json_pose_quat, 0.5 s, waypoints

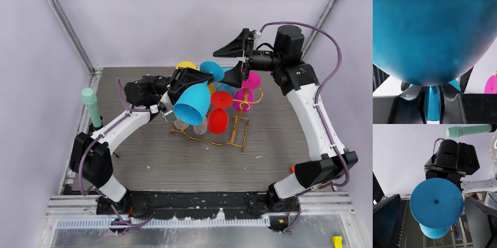R 296 -60 482, 22 97 -9, -9 -7 -99, 86. L 249 -27 478, -34 -90 28, -15 -24 -96, 9. Camera -170 25 965, 50 2 -87, -1 -100 -2
{"right": {"position": [0.296, -0.060, 0.482], "rotation": [0.674, -0.729, 0.107, -0.051], "gripper": 0.086}, "left": {"position": [0.249, -0.027, 0.478], "rotation": [0.165, -0.092, -0.593, 0.783], "gripper": 0.009}}

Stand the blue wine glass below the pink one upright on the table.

{"right": {"position": [0.301, -0.102, 0.462], "rotation": [0.631, -0.744, 0.039, -0.217], "gripper": 0.087}, "left": {"position": [0.438, 0.028, 0.443], "rotation": [0.274, 0.208, -0.557, 0.756], "gripper": 0.000}}
